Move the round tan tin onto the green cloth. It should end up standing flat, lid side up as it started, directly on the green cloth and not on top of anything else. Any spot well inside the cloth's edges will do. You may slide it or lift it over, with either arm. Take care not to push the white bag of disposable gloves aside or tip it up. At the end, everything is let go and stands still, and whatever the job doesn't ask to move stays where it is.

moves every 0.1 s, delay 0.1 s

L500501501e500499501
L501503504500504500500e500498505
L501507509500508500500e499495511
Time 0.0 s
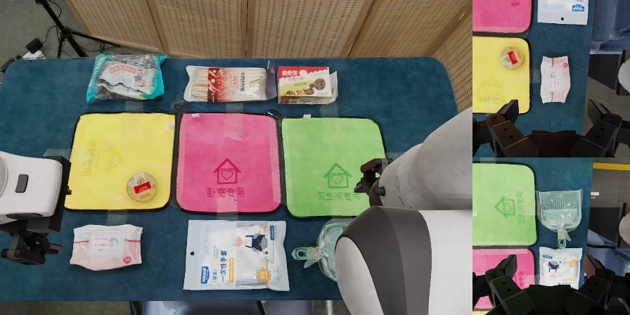C570 R554632270501600499501499400085e554548152 L429634270502600497504497400085e430547154

L502513515500514500500e499491520
L503520521500519500500e498488530
L505528527499524500500e497484541
L507534531499528500500e497482550
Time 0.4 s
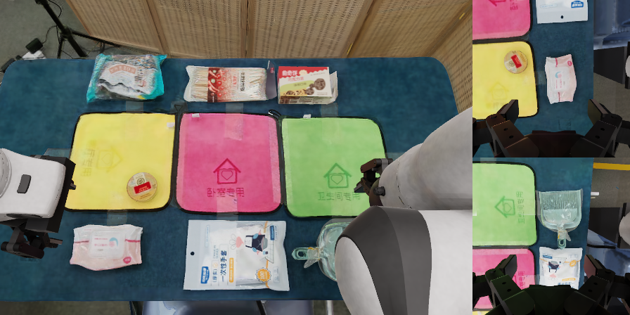C570 R554632270501600499501499400085e554548152 L429635273502600499491499400085e430546157

L508539534498532500500e497482557
L508542535498535500500e498483563
L509545537498537500500e499486567
L510549537498538500500e500489570
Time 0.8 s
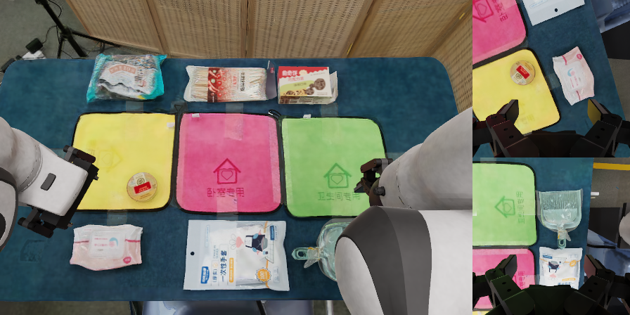C570 R554632270501600499501499400085e554548152 L430645282502600500460500409085e429542169

L511552536499539501500e501492573
L512555535499540501500e502496574
L512557532499541501500e503500573
L512558529498541501500e504504572
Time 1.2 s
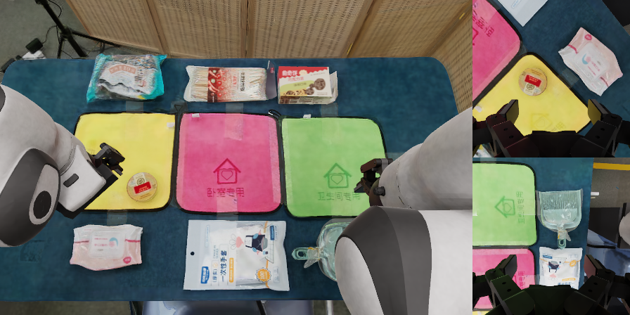C570 R554632270501600499501499400085e554548152 L433659291501600500427501432085e429539187

L512558526498540501500e505508570
L511557523499538501500e505511567
L511555520499536501500e505514563
L510553517499534501500e506515557
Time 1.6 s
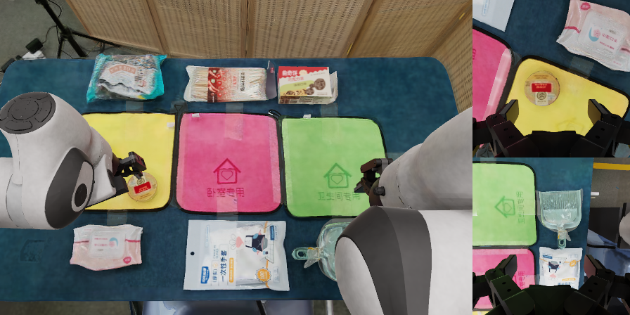C570 R554632270501600499501499400085e554548152 L436675297501600500406501466085e430541204

L510548514499531501500e506516552
L508543511500527501500e506516545
L506537509500523501500e505515538
L503530507500518501500e504513530
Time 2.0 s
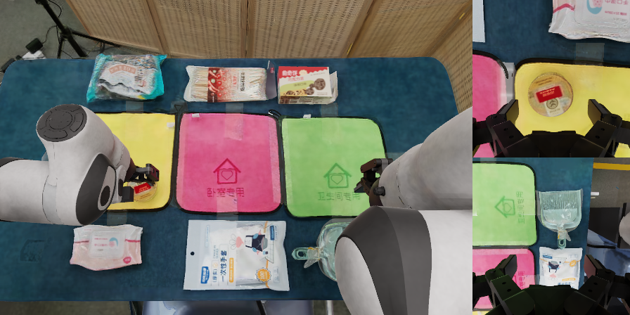C570 R554632270501600499501499400085e554548152 L439688300501600500400501495085e432544217

L501521506499513501500e503510522
L500514505499508501500e502507515
L500508505500505501500
L499506504500503501500
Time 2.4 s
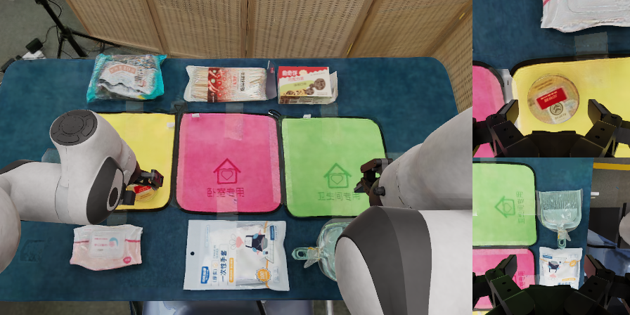C570 R554632270501600499501499400085e554548152 L440693301501600500400501507085e432546223

L499505503
L499506502
L499506502
L499505502
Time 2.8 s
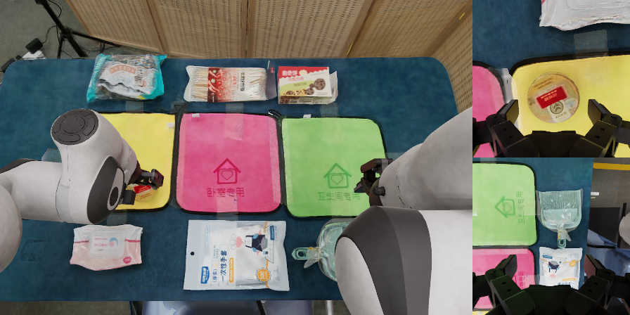C570 R554632270501600499501499400085e554548152 L440693301500600500400500508085e433547223

L499504502
hold
hold
hold
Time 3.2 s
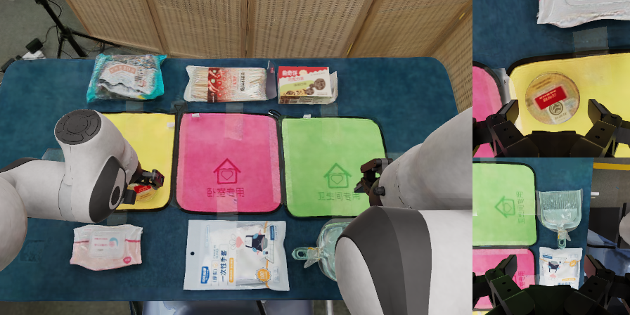C570 R554632270501600499501499400085e554548152 L440695302500600499400500509085e433548225

L500498499
L500498499
L500498499
L500498499
L500498499
L500498499
L500498499
L500498499
L500498499
L500498499
L500498499
L500498499
L500498499
L500498499
L500499498
L500499498
L500500498
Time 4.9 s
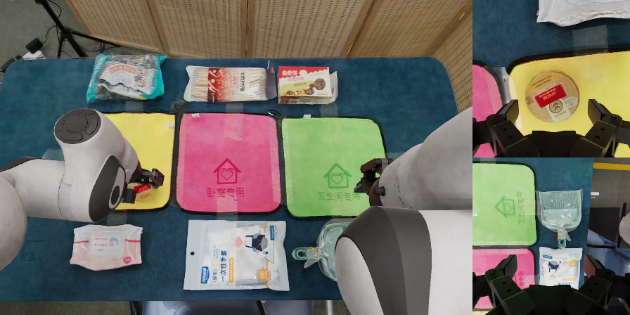C570 R554632270501600499501499400085e554548152 L440694302500600500400500509085e433547225

L500500497
L500503497
L500506498
L500507498
L500510499
L500512500
L500512501
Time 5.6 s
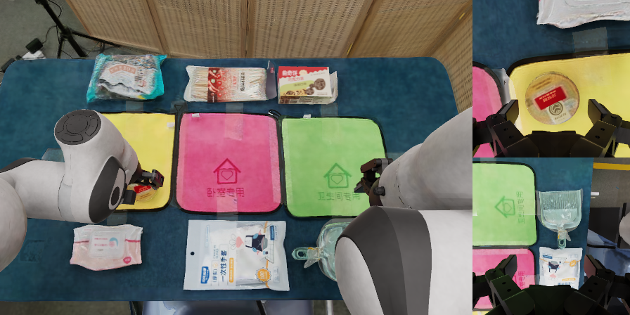C570 R554632270501600499501499400085e554548152 L440695302500600499400500509085e433547225

L501515502
L501517503
L501518504
L501519504
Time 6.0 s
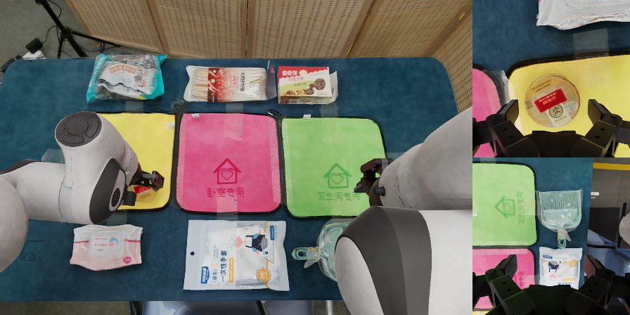C570 R554632270501600499501499400085e554548152 L439696301500600499400500509085e433548225

L501519504
L501518505
L501518505
L501519506
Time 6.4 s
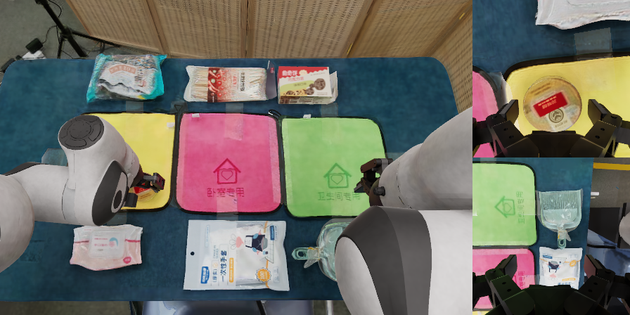C570 R554632270501600499501499400085e554548152 L439698301500600499400500509085e433549227

L501517506
L501518507
L501519507
L501517507
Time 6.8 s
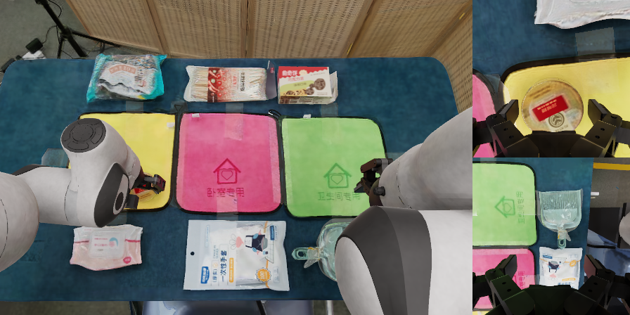C570 R554632270501600499501499400085e554548152 L439700301500600499400500509085e433550229

L501515508
L501513508
L501511509
L501511509
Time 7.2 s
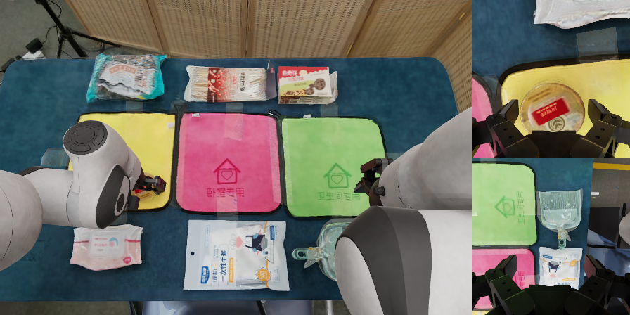C570 R554632270501600499501499400085e554548152 L439702300500600499400500509085e433550230

L501511509
L501510507
L501508505500500500460
L501504503500500500460
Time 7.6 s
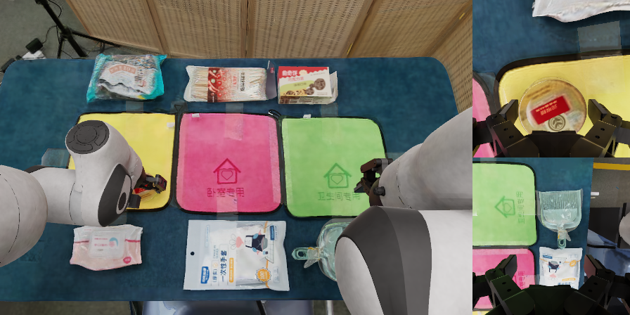C570 R554632270501600499501499400085e554548152 L439704302500600500400500509084e434552232

L501501502500500500460
L500498499500500500460
L500498498500500500460
L500498498500500500460
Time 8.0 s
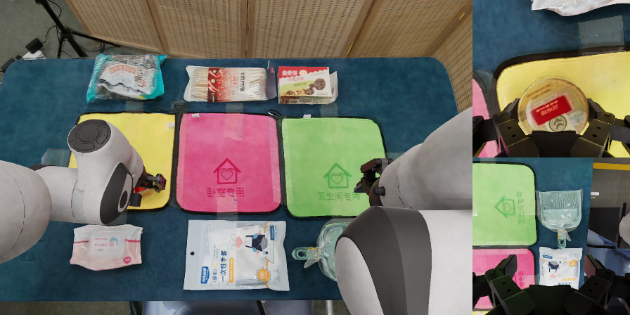C570 R554632270501600499501499400085e554548152 L440705303500600500400500509075e434552233

L500498498
L500498498
L500498498
L500498498
L500498498
L500498498
L500498498
L500498498
L500498498
L500498498
L500498498
L500498498
L500498498
L500498498
L500498498
L500498498
L500498498
L500498498
L500498499
L500498500
L500498501
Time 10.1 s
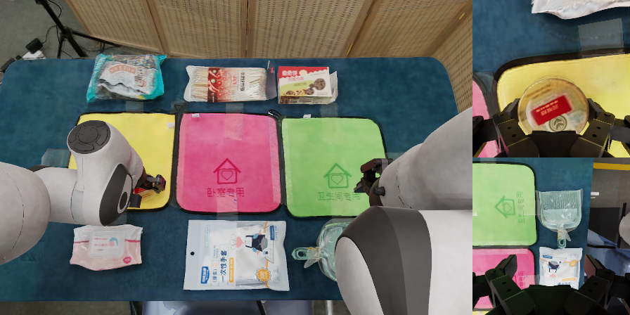C570 R554632270501600499501499400085e554548152 L440704302500600500400500509075e434552233

hold
hold
hold
L504493500500501500490
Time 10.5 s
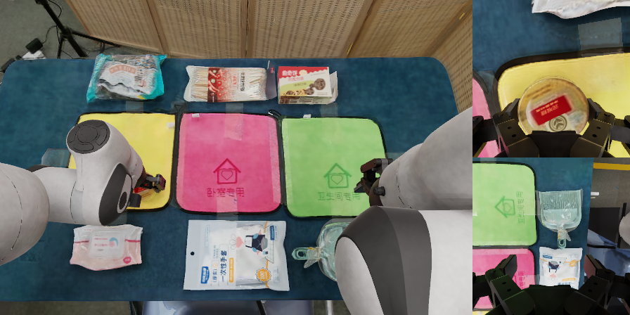C570 R554632270501600499501499400085e554548152 L440704302500600500400500509075e434552232

L507485501500503500490
L520479502500505500490
L531474503499506500490
L531478503499506500490
L536482505499505500490
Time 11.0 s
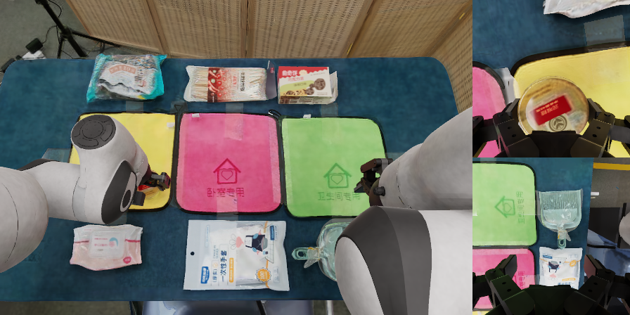C570 R554632270501600499501499400085e554548152 L445699303500600501401500514075e435550229

L539486508499505500490
L543489510499505500490
L533493510499504500490
L534495511499504500490
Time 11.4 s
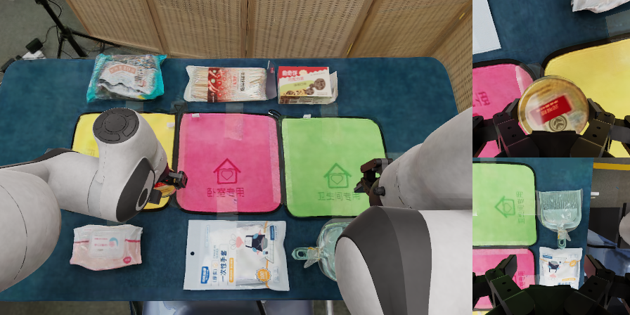C570 R554632270501600499501499400085e554548152 L456694303500600501402500522075e437548225

L536496511499504501490
L542496513499505501490
L535498512499503500490
L538500512498503500490
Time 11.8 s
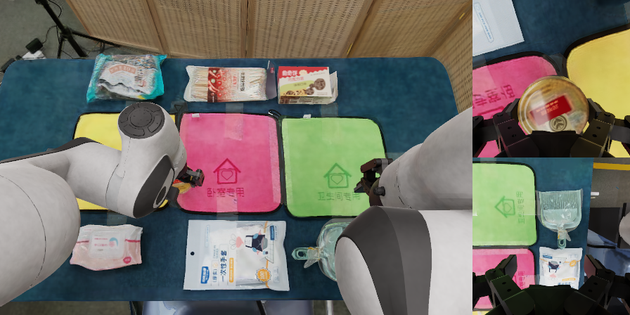C570 R554632270501600499501499400085e554548152 L467691304500600501404500528075e440548225

L539503513498504500490
L545505515498505501490
L536507514498503501490
L539509515498503500490
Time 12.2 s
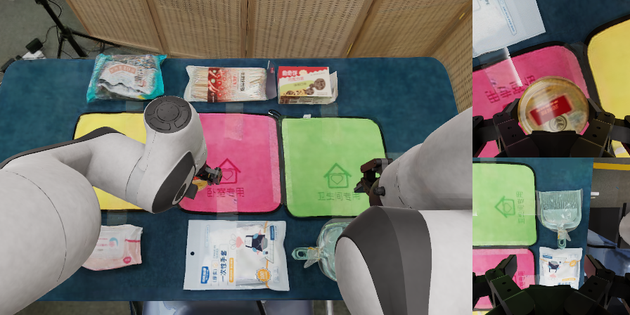C570 R554632270501600499501499400085e554548152 L478688306500600502406500534075e442549225

L542510515498504500490
L547510516498505500490
L538510514498503501490
L541511515498503501490
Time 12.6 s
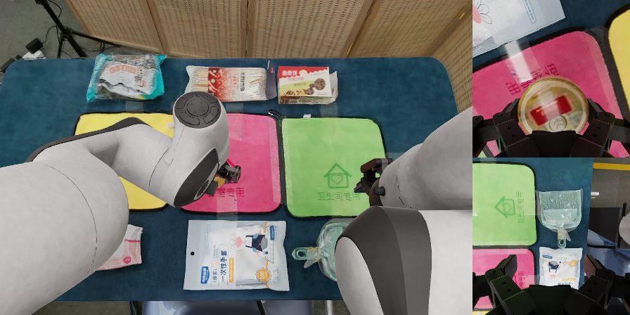C570 R554632270501600499501499400085e554548152 L489687307500600501408500539075e445551227

L543511515498504501490
L548511516498505500490
L539511514498503500490
L541512515498503500490
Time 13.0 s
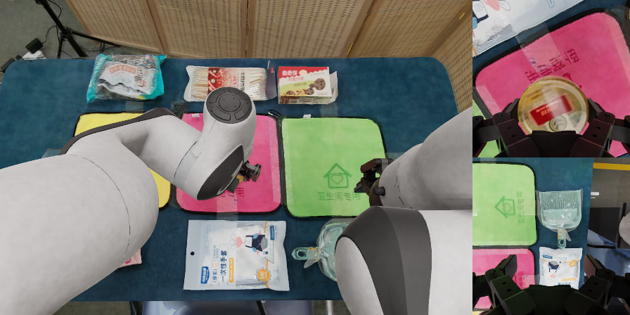C570 R554632270501600499501499400085e554548152 L500687309500600501411500545075e449553230

L542513515498504501490
L548513516498505501490
L540513514498503500490
L542515514499503500490
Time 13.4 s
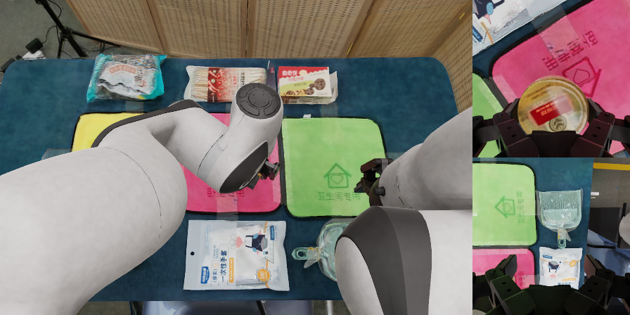C570 R554632270501600499501499400085e554548152 L511687311500600501413499550075e453557233

L544516515499504500490
L549516515498505501490
L539515513498503501490
L542516514498503500490
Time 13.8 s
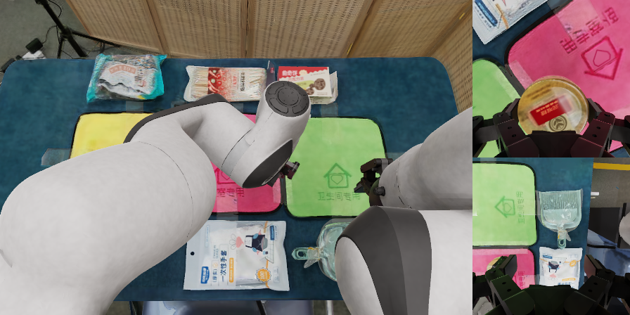C570 R554632270501600499501499400085e554548152 L522688312500600501417499555075e458561236

L544518515498504500490
L544518515498504500490
L549520515498505500490
L552522515499505500490
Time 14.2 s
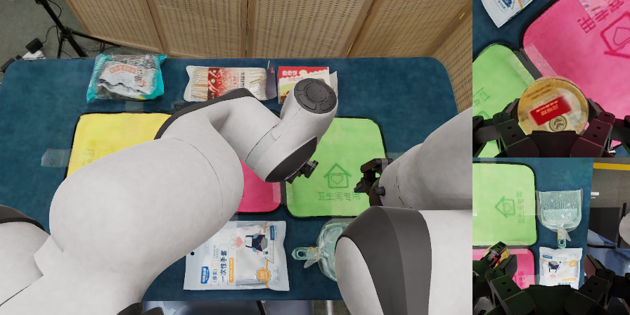C570 R554632270501600499501499400085e554548152 L533690314500600501420499560075e463566239

L543521514499504500490
L542524514498505500490
L540524514498505500490
L532522513498504500490
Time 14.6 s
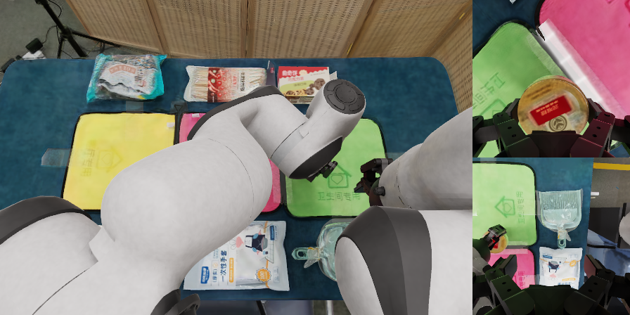C570 R554632270501600499501499400085e554548152 L545692316500600501423499564075e469574242

L531523512498504500490
L528523511498504500490
L525523510498504500490
L522523509498504500490
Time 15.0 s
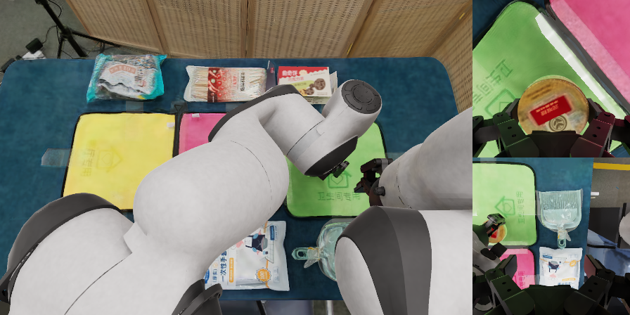C570 R554632270501600499501499400085e554548152 L552695317499600501425499567075e473580245

L518523509499503500490
L515522508499503500490
L513521507498503500490
L511518506
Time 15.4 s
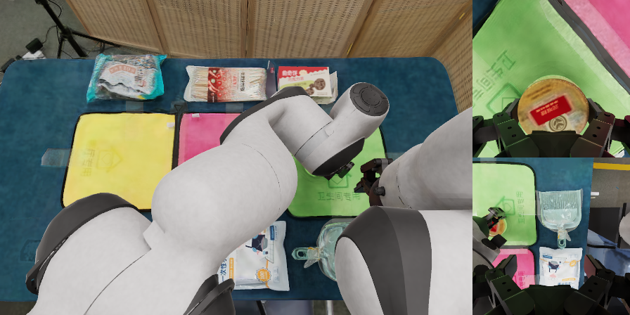C570 R554632270501600499501499400085e554548152 L556699318499600501427499568075e476585246

L509518506
L508519506
L508520505499502499490
L507518504
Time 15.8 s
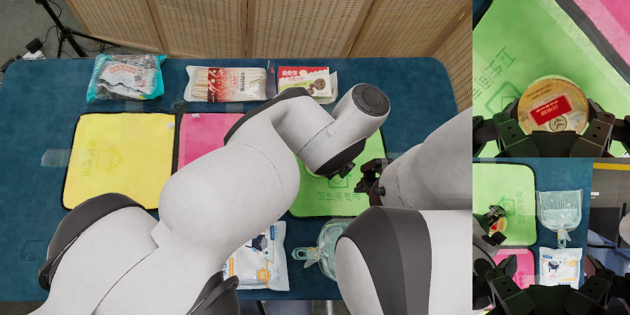C570 R554632270501600499501499400085e554548152 L557701319499600501428499569075e477588246

L507516504
L507513505
L507512505
L507512506
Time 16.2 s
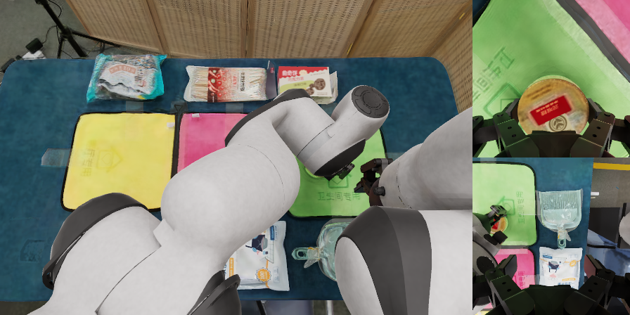C570 R554632270501600499501499400085e554548152 L558702318499600501428499570075e477589247

L506513505
L506512505
L505509504
L504504503
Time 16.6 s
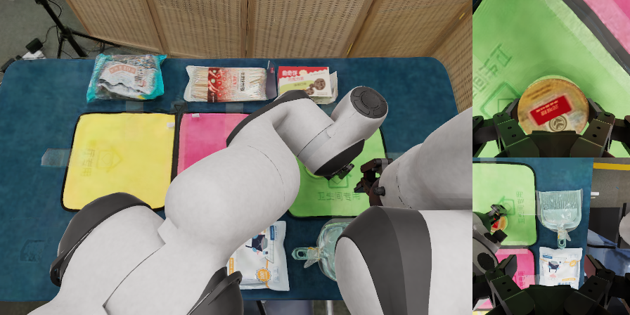C570 R554632270501600499501499400085e554548152 L559704319499600500429499570075e478591247

L501502501
L499502499
L498502498
L498502498
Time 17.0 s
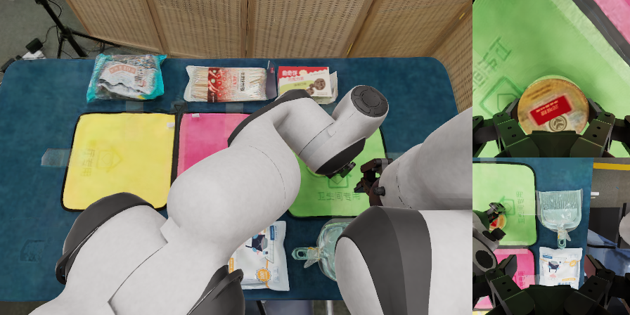C570 R554632270501600499501499400085e554548152 L560704320500600501429500570075e478592248

L498502498
L498502498
L498502498
L498502498
L498502498
L498502498
L498500498499500501514
L498499498499500501510
L498498498499500501510
L499497499499500501507
